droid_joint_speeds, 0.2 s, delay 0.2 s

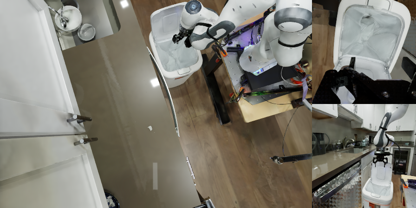R joints -3 8 -29 -151 11 158 35, 351 -240 -97, -1 0 -100, 97 22 -1, 87. Camera 668 222 1149, -4 -11 -99, -95 30 0

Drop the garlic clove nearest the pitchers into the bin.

[0.03, 0.00, -0.03, 0.00, 0.00, 0.00, 0.01, 0.00]
